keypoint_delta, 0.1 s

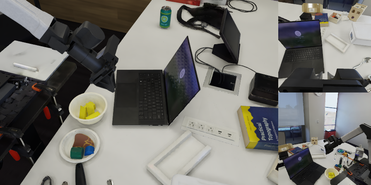R -93 620 636, 72 69 -9, -12 -1 -99, 15. Camera 845, 0 71 70, 100 0 0

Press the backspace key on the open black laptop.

R526538512495504495499504517
